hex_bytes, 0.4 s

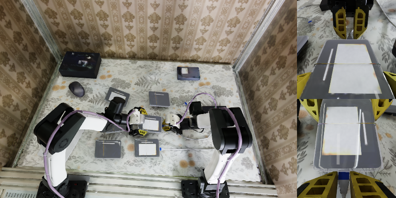R 92 857 374, -87 48 12, 4 -17 99, 14. L -6 836 380, 89 45 4, -3 15 -99, 83. Camera 884, 1 85 53, 100 -1 0

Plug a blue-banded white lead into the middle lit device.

81180F8058008027F2AD480A7F47FE80E80980C000
